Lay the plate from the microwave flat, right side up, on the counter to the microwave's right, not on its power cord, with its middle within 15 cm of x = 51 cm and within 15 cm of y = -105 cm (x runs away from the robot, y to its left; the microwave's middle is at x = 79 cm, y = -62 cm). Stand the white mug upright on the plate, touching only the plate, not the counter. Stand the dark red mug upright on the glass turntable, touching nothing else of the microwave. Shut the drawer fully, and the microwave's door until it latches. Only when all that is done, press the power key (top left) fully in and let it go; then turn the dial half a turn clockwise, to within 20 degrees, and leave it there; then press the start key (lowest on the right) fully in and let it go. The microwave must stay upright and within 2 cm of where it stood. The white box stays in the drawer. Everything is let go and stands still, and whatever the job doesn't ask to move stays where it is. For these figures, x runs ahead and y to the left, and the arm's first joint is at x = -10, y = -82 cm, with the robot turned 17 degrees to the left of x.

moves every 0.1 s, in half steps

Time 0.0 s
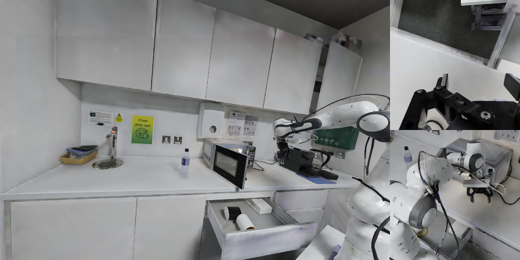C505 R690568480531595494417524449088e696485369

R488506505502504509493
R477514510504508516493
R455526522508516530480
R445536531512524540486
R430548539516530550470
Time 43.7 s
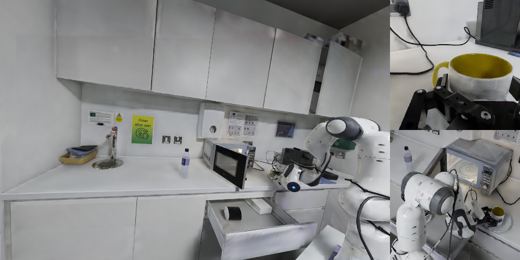C505 R706599511540510591591501459088e691490392

R467490428
R461486406
R437490395499504514500
R419496393497506524500
R390508391495508539500
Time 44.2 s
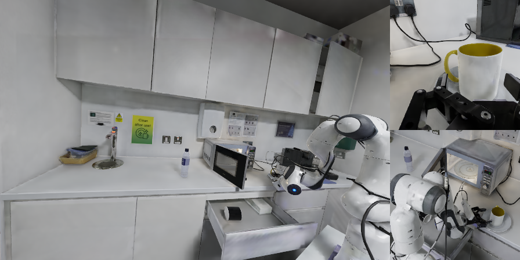C505 R695599497540513591591508458088e689488383

R372518392493508549500
R364528392493508558500
R361534392491508562500
R366546389490510563500
R372556386489510562500
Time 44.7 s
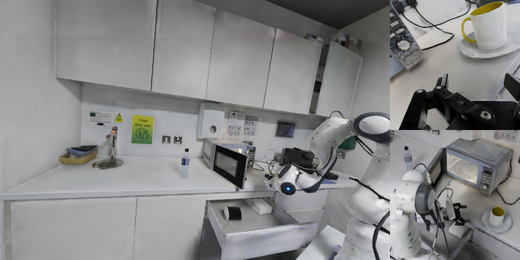C505 R668606478536531588580538454088e685486372

R381568384489512562500
R388578380486512562500
R397590378484514560500
R404600377484514560500
R402608378480514559500
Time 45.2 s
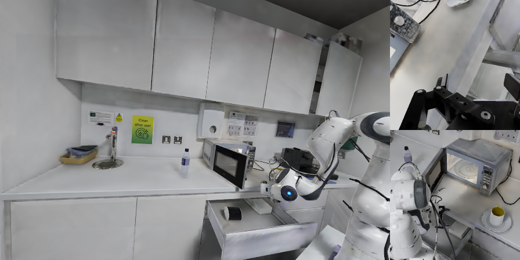C505 R647619457526548584556563446088e682486370

R398614379477516558500
R382608394469516558500
R363600409463516558500
R339584436458514555500
R325574454452512552500
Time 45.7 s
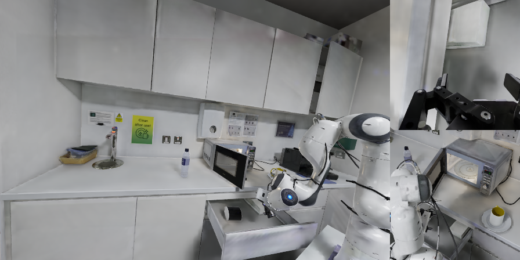C505 R624635440509568572528568432088e675489377

R323560472451510547500
R331554484451510542500
R357546495455508533500
R378542497460506528500
R408536497469504520500
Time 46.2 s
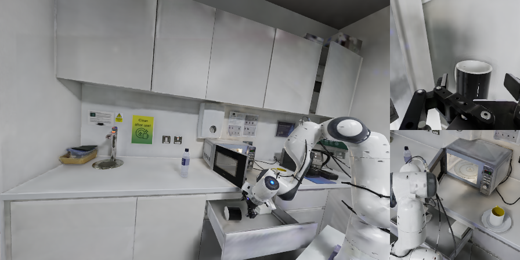C505 R598641438494583555509555417088e669494389

R431530495475502514500
R455522492481500509500
R471514492486498505500
R482510492489498502500
R486506494490498501500
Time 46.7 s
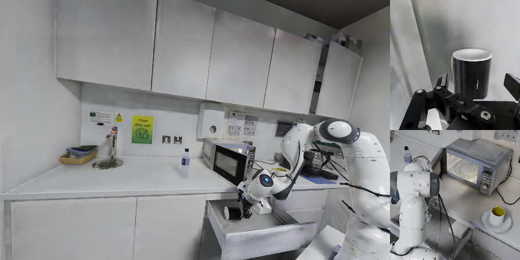C505 R592643438491586550506550414088e667497394

R489506494491498502500
R489506494493496501500
R490506495493498501500
R494506497
R496504498
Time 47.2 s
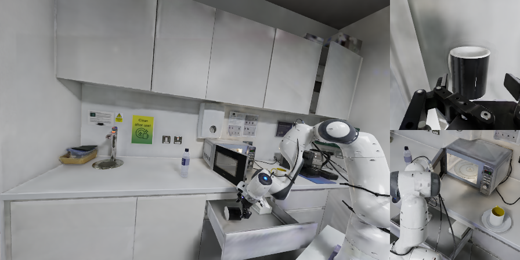C505 R591644437490588547506547412088e667497395

hold
hold
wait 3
R497518511
R493538525
R493552534
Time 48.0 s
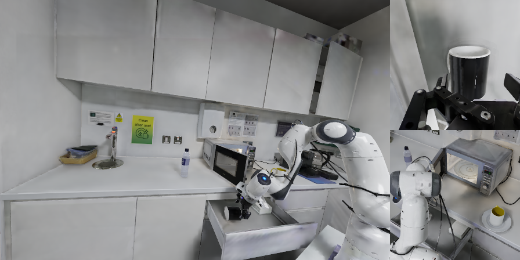C505 R590646438489588546507546412088e666499397

R492560539
R493560536
R490556534
R489552532
R491548532
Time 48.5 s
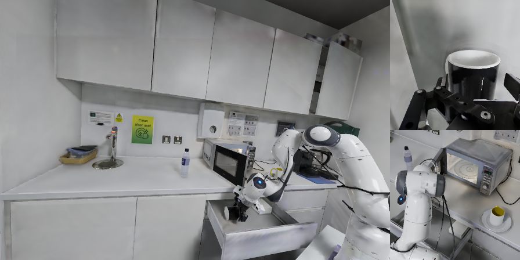C505 R589655443490589544507545411088e662506405

R493542531506502500500
R493538528507502502500
R495526521507502502500
R496516517508502500500
R498508513508502500500
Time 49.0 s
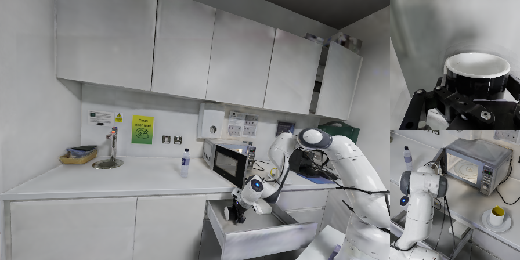C505 R588661445489590543507544411088e660510410

R499502511508502500500
R501500510508502500500
R501500510508502500500
R501500507507502499460
R501500504504502499460
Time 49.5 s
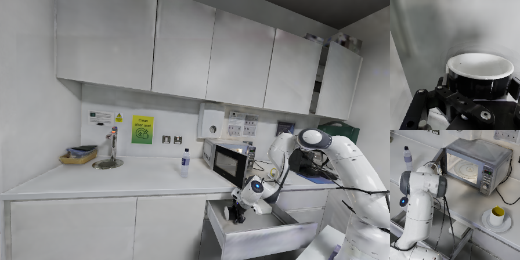C505 R588661446489588546507547412083e659511410

R500500503503500500460
R501500501500500500460
R501500501500500500460
R501500501500500500460
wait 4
R502480490
R501458480
R500436467
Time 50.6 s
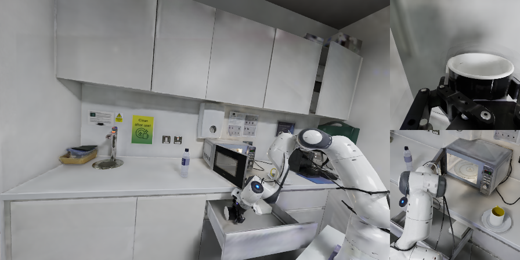C505 R588660446490588547506547412081e659510408

R501416456
R501414456
R506420462
R510440472
R512458481
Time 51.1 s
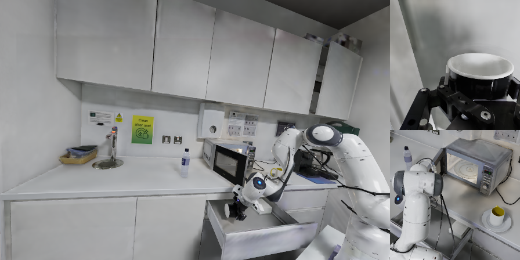C505 R587652441489588547505548412081e661504402

R512470486
R508476488
R505478490
R502482493
R500488497
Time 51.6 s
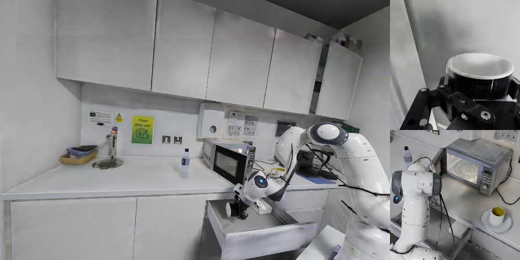C505 R588648440490588547507548413081e663502400

R500496500
hold
R499504501
R497504500
R496504498
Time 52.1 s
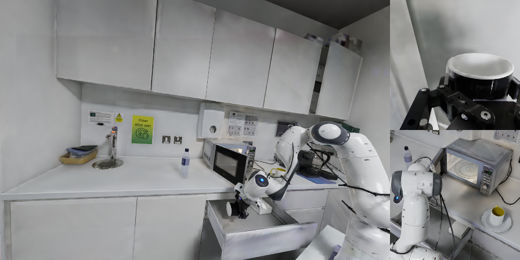C505 R589648440489588547507548412081e664501399

R496504498
R496504498
R497504500
R497504500
R497504500
R497504500
R497504500
R497504500
R497504503
R497502503
R496500504
R497500503
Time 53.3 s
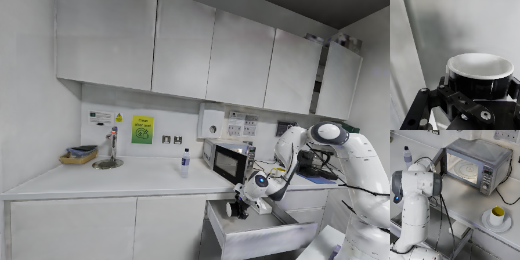C505 R588648439489588546507547412081e664501399

hold
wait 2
R497492497503492497490
R496486493506484495490
R494474487513470491490
R491460481518460487490
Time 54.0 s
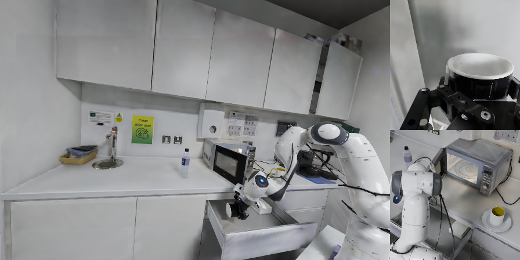C505 R587648438488588547515548414081e664501399

R507442478522448483490
R525428477525440480490
R566414480524434476490
R599406481522432474490
R631400486520432471490
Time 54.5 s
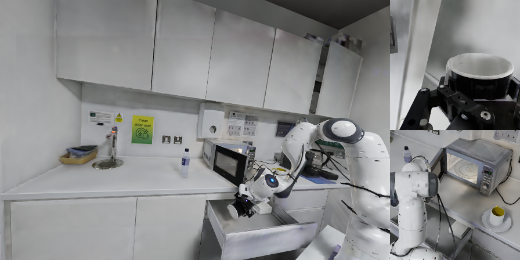C505 R591639434480585549552552432081e669495389

R653396490518432470490
R661388508521434470490
R661378519523436471490
R644368545528442474490
R627362565532448476490
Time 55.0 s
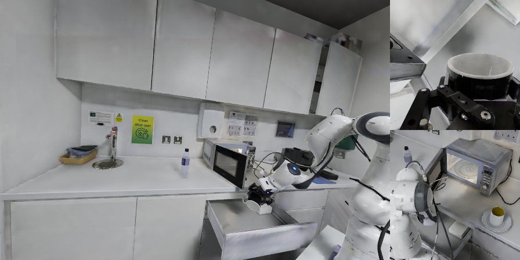C505 R615621440475584548583544466081e686486369

R602362588535458482490
R580366603536468486490
R558374615534476490490
R544380622534480493490
R531382632534480496490
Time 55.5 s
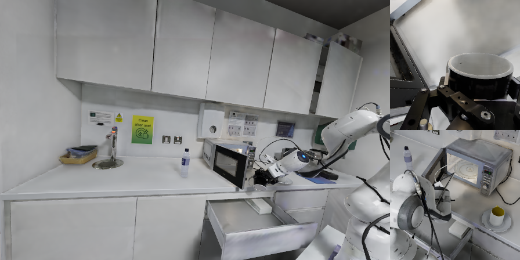C505 R629598461472574561591541492081e694485357

R523384638534482496490
R505394645536484497490
R490404650537486496490
R466426661543488491490
R444442670550490487490
